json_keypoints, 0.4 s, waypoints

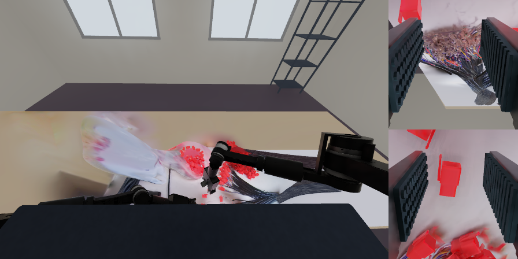R 397 -102 64, 3 1 -100, 90 43 3, 36. L 264 -51 87, 0 -72 -69, 100 0 0, 36. Base. Camera 105 -2 893, 70 -2 -72, -1 -100 2
{"right": {"points": [393.5, -103.7, 183.9, 371.4, -114.4, 63.1, 422.2, -90.4, 64.8]}, "left": {"points": [263.2, 35.9, 170.0, 291.6, -50.9, 87.3, 235.9, -51.1, 87.1]}, "base": [0.0, 0.0, 0.000]}

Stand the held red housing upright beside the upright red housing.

{"right": {"points": [397.6, -104.4, 181.9, 370.5, -112.9, 61.9, 424.6, -95.7, 61.9]}, "left": {"points": [266.7, 44.1, 163.9, 295.1, -48.4, 87.3, 237.8, -48.0, 87.1]}, "base": [-0.2, 0.0, 0.000]}
